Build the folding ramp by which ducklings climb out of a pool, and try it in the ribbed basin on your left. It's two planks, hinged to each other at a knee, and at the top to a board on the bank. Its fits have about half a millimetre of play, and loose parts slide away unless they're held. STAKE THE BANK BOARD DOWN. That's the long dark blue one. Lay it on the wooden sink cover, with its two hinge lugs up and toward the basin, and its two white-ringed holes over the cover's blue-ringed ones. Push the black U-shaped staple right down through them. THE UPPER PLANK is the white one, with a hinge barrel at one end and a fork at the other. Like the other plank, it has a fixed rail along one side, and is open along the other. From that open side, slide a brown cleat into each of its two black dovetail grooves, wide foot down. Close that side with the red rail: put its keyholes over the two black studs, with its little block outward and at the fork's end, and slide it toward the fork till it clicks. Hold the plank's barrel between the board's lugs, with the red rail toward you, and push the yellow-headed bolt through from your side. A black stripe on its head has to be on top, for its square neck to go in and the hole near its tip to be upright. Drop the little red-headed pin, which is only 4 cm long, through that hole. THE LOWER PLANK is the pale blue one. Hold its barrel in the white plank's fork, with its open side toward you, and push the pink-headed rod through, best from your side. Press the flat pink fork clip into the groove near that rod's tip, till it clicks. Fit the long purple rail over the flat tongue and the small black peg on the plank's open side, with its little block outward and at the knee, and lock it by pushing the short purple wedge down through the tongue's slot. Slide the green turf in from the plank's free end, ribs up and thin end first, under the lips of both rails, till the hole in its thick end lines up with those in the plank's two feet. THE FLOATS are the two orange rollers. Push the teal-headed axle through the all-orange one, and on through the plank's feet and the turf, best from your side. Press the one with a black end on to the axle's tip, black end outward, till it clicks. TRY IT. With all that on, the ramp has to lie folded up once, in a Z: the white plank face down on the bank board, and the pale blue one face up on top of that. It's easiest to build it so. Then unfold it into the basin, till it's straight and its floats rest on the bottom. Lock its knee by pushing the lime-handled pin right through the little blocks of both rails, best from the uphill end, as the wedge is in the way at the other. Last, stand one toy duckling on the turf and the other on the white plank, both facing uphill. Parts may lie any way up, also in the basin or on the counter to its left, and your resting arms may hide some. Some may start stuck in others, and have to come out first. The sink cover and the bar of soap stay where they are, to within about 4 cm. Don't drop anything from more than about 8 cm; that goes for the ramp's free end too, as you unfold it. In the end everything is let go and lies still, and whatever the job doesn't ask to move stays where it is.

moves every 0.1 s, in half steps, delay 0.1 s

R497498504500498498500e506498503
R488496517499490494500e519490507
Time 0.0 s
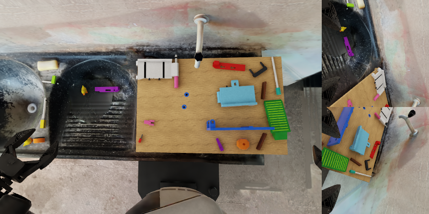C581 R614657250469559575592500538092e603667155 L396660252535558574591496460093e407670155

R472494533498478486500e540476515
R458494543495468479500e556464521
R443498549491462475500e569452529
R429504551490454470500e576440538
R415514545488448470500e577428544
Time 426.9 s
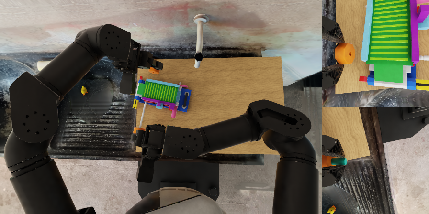C581 R463702244459591497410460519016e575639251 L481702320527596511405524521044e427602255

R503500506
R503500506
R501498506
R501498506498500500490
R501498508
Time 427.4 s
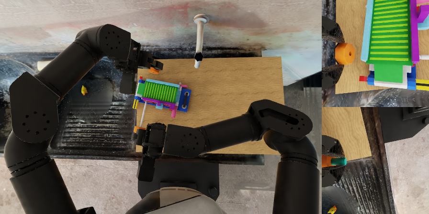C581 R464702244459591496410460519016e576639251 L481702320527596511405524521044e427602255

R501500508
R501500506
R501500506
R503498506
R503498506
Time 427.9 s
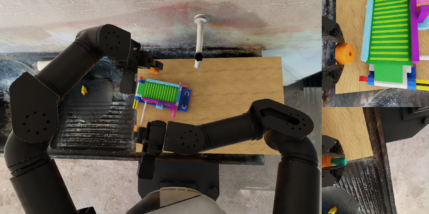C581 R464702246459591496410460520016e576639251 L481702320527596511405524521044e427602255

R501500506
R501500506
R501500508
R501500508
R503500510
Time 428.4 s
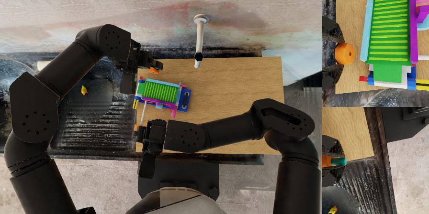C581 R464702246459591496410460519016e577639251 L481702320527596511405524521044e427602255

R503500510
R502500512
R502500512
R503500508
R503500508
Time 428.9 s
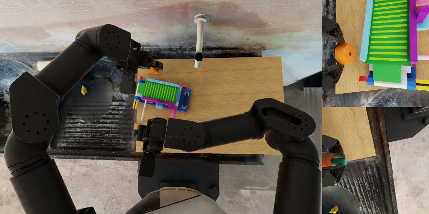C581 R464702248459591496410460519015e577638251 L481702320527596511405524521044e427602255

R503500510
R503500508
R503500506
R503500506
R503500506
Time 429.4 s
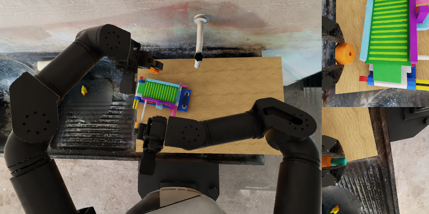C581 R464702249459591496410460519015e577638251 L481702320527596511405524521044e427602255

R503502508
R503502508
R503500508
R503500506
R503500506
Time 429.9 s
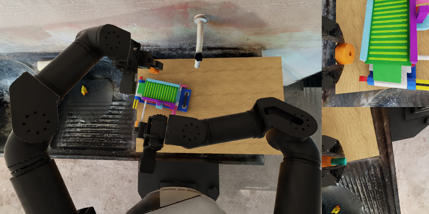C581 R464702250459591496410460520015e577638251 L481702320527596511405524521044e427602255

R503500506
R503500508
R503500508
R503500508
R503500508
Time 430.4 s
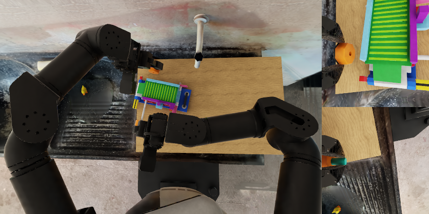C581 R465702251459591496410460519015e578638251 L481702320527596511405524521044e427602255

R503500506
R503500504
hold
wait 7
R503502508
R504502515
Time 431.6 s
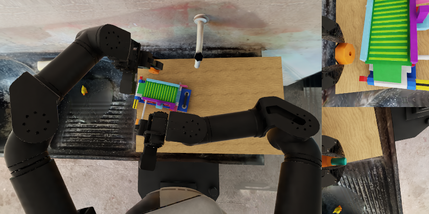C581 R465701252459591496410460519015e578637251 L481702320527596511405524521044e427602255

R504500519
R502500516
R502500514
R502500512
R501500510
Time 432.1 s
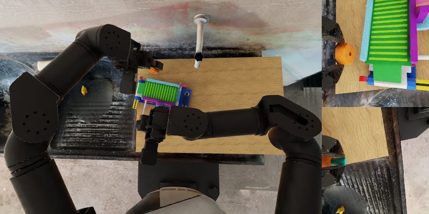C581 R466702256459591496410460520015e579636251 L481702320527596511405524521044e427602255

R501500508
R501500508
R501500508
R501500508
R501500506
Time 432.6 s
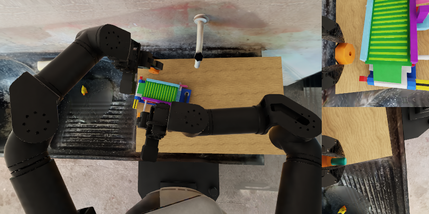C581 R467702259459591496410461520015e579636251 L481702320527596511405524521044e427602255

R501500506
R499500504
R499500504
R499500504
R499500504
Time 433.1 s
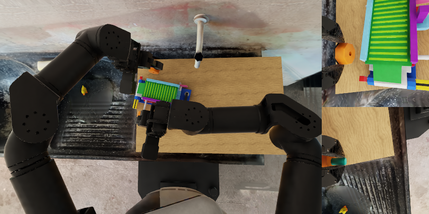C581 R467702260459591496410460520015e579636252 L481702320527596511405524521044e427602255

R499500504
R499500504
R499500504
R499500504
R501500504
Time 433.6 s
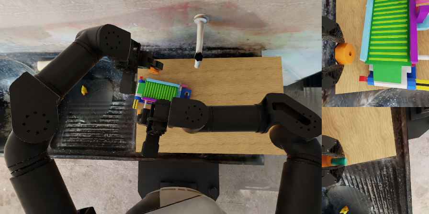C581 R467702261459591496410461520015e579635252 L481702320527596511405524521044e427602255

R501500504
R499500504
hold
hold
hold
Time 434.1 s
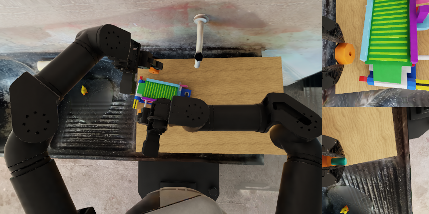C581 R467702262459591496410460520015e579635252 L481702320527596511405524521044e427602255

hold
R501500510
R504500519
R505498525
R506498529
R506498533
R507500537504504499490
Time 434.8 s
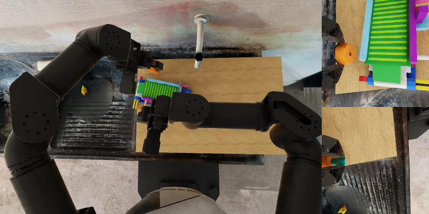C581 R467702262459591493410460518015e579635252 L481702320527596511405524521044e427602255

R509500540506504499490
R511498542506506499490
R510498544506508499490
R506498529
R502498512
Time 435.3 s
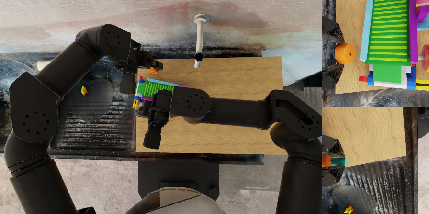C581 R468702268459591496410460519015e579634252 L481702320527596511405524521044e427602255

R501498508
R501500504
R501500504
R501498504
R501498504
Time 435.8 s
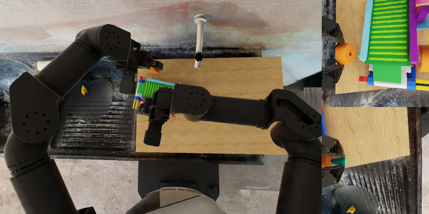C581 R469701271459591497410460520016e579634252 L481702320527596511405524521044e427602255

R499500504
R499500504
R500498502
R500498502
R500498502
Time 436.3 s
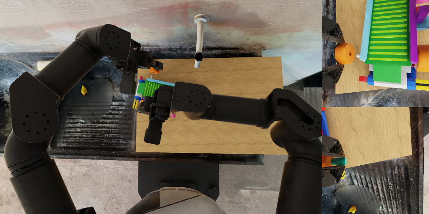C581 R469701272459591497410460520016e579633252 L481702320527596511405524521044e427602255

R499500504
R501500506
R501498506
R501498508
R501500508
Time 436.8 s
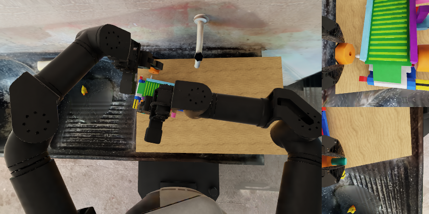C581 R469701272459591496410460519016e579633252 L481702320527596511405524521044e427602255

R501500508
R501498508
R501498506
R501500506
R501500508
R501498508
R501498506
R501500506 L498500498
R501500508 L497500496
R501498508 L496500497
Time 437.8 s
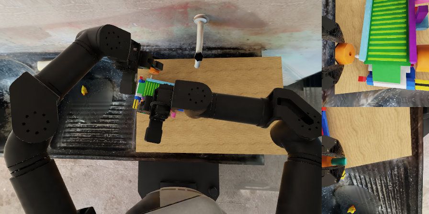C581 R469701272459591495410460519015e579633252 L481702319527596510405524521044e427602255

R501498506 L496498497
R501500506 L496498497
R501500508 L494498497
R501498508 L496500497
R501498506 L496500497
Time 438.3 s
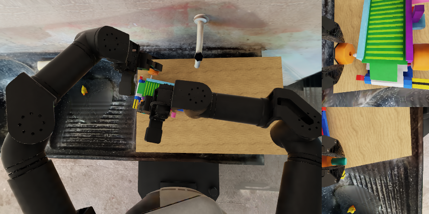C581 R469701272459591495410460519015e579633252 L481702319527596510405524521044e426601255

R501500506 L496500497
R501500508 L494498497498500498490
R501498508 L494498497
R501498506 L494500497
R501500506 L497502496
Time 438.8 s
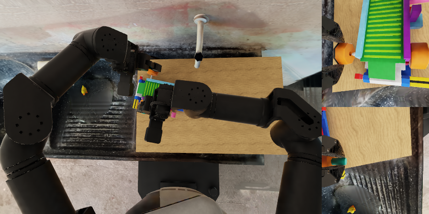C581 R469701272459591495410460519015e579633252 L480702318528596509406525521044e424601255

R501500508 L499500496
R501498508 L499498496
R501498506 L499498496
R501500506 L499500496
R501500508 L499500496
